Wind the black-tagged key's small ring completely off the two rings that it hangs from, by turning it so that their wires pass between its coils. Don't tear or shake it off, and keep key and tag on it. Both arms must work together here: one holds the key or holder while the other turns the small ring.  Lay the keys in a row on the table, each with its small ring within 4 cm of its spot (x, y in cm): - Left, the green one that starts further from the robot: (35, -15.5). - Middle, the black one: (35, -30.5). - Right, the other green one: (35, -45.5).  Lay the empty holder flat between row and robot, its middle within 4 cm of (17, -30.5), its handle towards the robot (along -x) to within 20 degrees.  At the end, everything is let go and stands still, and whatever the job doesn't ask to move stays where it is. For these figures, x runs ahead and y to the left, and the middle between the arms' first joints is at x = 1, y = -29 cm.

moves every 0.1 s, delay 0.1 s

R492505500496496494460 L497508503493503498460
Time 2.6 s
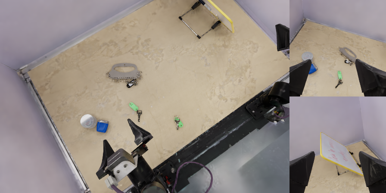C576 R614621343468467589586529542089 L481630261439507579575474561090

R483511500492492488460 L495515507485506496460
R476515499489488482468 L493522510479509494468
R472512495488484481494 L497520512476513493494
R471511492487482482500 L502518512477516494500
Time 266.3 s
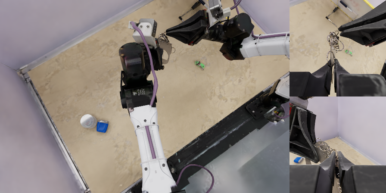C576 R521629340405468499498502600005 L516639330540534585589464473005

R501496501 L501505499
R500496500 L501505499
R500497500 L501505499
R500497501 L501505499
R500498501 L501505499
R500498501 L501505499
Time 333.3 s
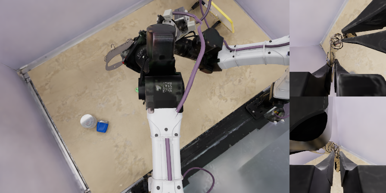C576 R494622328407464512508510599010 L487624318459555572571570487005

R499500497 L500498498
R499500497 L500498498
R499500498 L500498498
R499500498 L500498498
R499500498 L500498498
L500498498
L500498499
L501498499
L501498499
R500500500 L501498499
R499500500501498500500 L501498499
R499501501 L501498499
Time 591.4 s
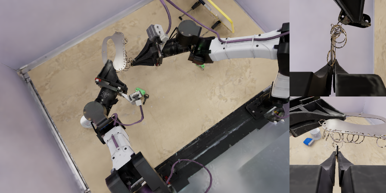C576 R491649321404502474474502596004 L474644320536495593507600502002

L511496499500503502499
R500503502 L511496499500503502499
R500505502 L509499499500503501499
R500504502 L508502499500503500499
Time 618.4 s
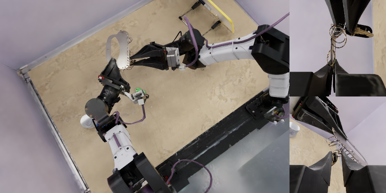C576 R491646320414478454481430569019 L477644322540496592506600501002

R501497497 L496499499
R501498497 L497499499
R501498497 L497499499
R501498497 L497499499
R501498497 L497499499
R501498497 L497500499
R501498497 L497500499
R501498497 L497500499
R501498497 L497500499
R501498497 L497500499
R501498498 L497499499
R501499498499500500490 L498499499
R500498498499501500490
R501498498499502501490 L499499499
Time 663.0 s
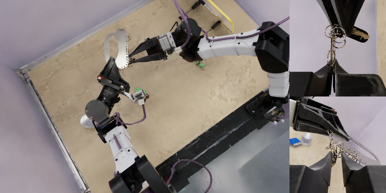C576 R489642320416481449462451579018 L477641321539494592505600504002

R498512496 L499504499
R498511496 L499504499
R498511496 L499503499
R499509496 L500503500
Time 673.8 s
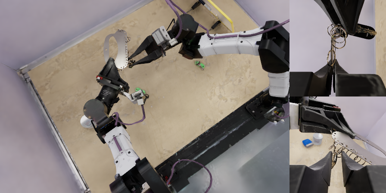C576 R489644319417488446451468581018 L476641321538496592507600502002

R498506503
R498507504
R498506504
R499506504
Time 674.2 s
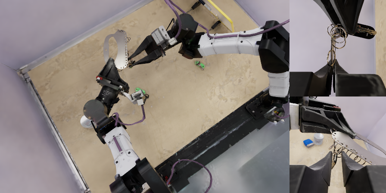C576 R488644319417488445451469581018 L476641321538496592506600502002

R499505504
R499505504
R499505504
R499505504
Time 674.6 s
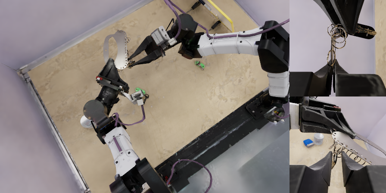C576 R488644319418488445450468581018 L476642320538496592507600502002

R499505504500502498490 L500499501
R499505503501502497490
R499505503501502496490
R499504503501502496490 L500498501
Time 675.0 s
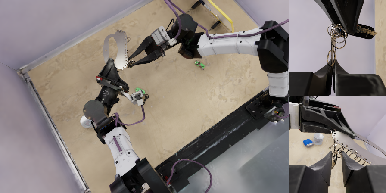C576 R488644319418488445451467581018 L476642320538496592507600502002

R500504503501502495490 L500498501
R500503503501502495490 L500497501
R500503503501502494490 L500496502
R500502503500502494490 L500495502
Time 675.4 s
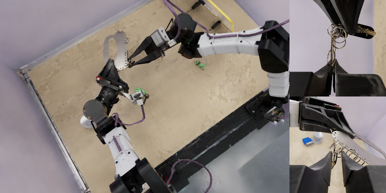C576 R488644319418490444450466580018 L476642320538497593507600501002

R500502502500502494490 L500494501
R501502502500502494490 L500494501
R501501502501502495490 L500494502
R501502502501502495490 L500493502
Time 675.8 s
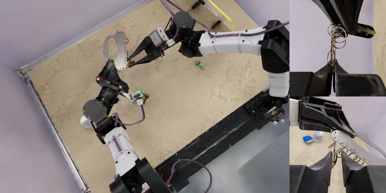C576 R488645319417493444449467579018 L475642320538497593508600500002

R500502502501502495490 L499493502
R500502502500502495490 L499493502
R501503502500502495490 L499495501
R501505501500502494490 L499496501
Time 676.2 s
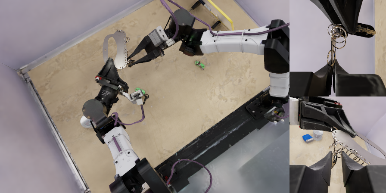C576 R488644319417496444449465579018 L475641321538496592507600501002

R501505501500502494490 L499497501
R501505501499502494490 L499497501
R501506501499502495490 L499497500
R501507500498501495490
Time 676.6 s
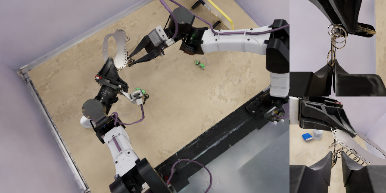C576 R488643319417498444449465578018 L475641321538496592507600502002

R501507500498501495490
R501507500498501495490
R501507500498501495490
R501507500498501495490
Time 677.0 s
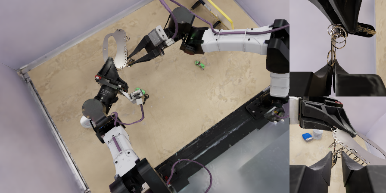C576 R488643319417498444449465578018 L475641321539496592507600501002

R501507500498501495490
R501507500498501495490
R501508500498501496490
R501508500498501496490
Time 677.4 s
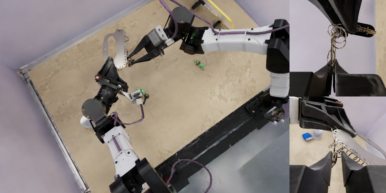C576 R488643319417498444449465578018 L475641321538496592507600501002

R501507500498501496490
R501508500498501496490
R501507500498501496490
R501507500498501496490 L500500499
R501507500498501496490 L501500498
R501508500498501496490 L501500498
R501507500498501496490 L502501497
R501507500498501496490 L502501497
R501507500498501496490 L503501496
R501507500498501496490 L503501496
R501507500498501496490 L503501495
R501507500498501496490 L504502495
R501507500498501496490 L504502494
R501507500498501496490 L505502494
R501507500498501496490 L505502493
R501507500498501496490 L505502492
R501507500498501496490 L506502492
R501507500498501496490 L506503491
R501507500498501496490 L506503492
R501507500498501496490 L506503492
R501507501498502496490 L506502493
R501507501498502496490 L506502493
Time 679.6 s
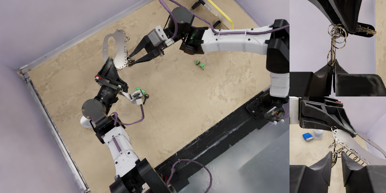C576 R488643319417498444448465578018 L475641321538496592507600501002

R501507502498502496490 L506501494
R501505504498503497490 L506500496
R500504506499503498490 L505499499
R500503507499504498490 L505498500
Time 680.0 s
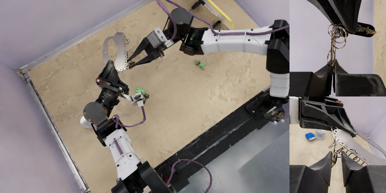C576 R488644317418500443446467577018 L476642319537497593508600501002

R499503507499504498490 L505498500
R499503507499503498490 L504498500
R499503507499503498490 L504499500
R499504507499504499490 L504499500
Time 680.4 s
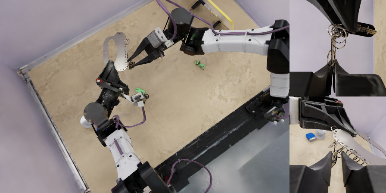C576 R488644317418500443446467577018 L476642319537496593507600501002

R499503507499503499490 L504499500
R499504507499503499490 L503499500
R499504507499504499490 L503499500
R499504506499503499490 L503499501
R499504507499503499490 L503499501
R498501508500504500490 L501502501
R498501506500503500490 L501502501
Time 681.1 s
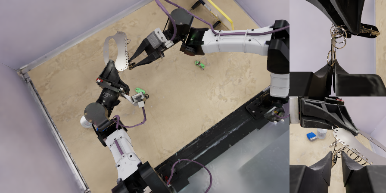C576 R489645317418500442446468577018 L476641319537495593506600502002

R498501506500503500490 L501502501
R498501505 L501502500
R499501505 L500502500
R499500504 L500502500
R499500504 L500502501
R499500504 L500502501
R499500504
R499500503 L500502500
R499500503 L500502500
R499500503
R499500503 L500502500
R499500503 L500502500
R499500502
R500500502
R500500502
R500499502
